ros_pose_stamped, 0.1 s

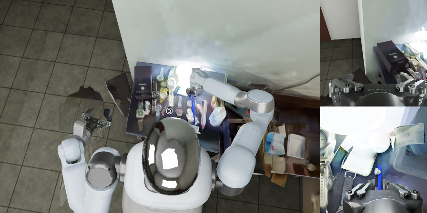R 496 -140 156, 4 1 -100, 12 -99 -1, 17. L 296 334 400, 77 -21 -61, -26 -97 0, 103. Camera -46 21 1590, 31 2 -95, 7 -100 0
right_pose: {position: {x: 0.4955, y: -0.1397, z: 0.1559}, orientation: {x: -0.998, y: -0.060, z: -0.021, w: 0.005}}
right_gripper: {position: 0.0173}
left_pose: {position: {x: 0.2956, y: 0.3340, z: 0.3997}, orientation: {x: 0.889, y: -0.117, z: 0.439, w: 0.060}}
left_gripper: {position: 0.1032}

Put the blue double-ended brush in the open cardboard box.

right_pose: {position: {x: 0.4962, y: -0.1414, z: 0.1512}, orientation: {x: -0.998, y: -0.061, z: -0.023, w: 0.002}}
right_gripper: {position: 0.0138}
